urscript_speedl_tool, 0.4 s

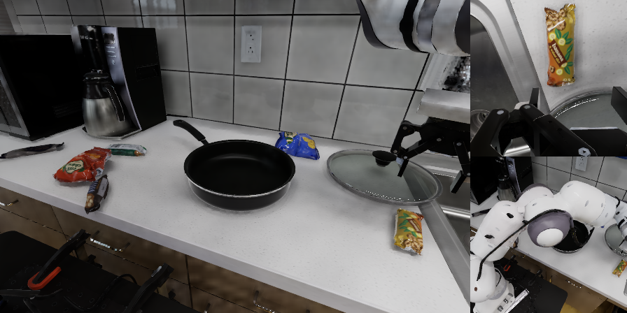R 359 235 355, 2 100 5, -80 -1 60, 76. Camera 347, 1 47 88, 100 -2 0

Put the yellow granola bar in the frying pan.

speedl(in_tool([0.022, -0.008, 0.106, 0.00, 0.03, -0.04]), a=5)
rq_move(36)
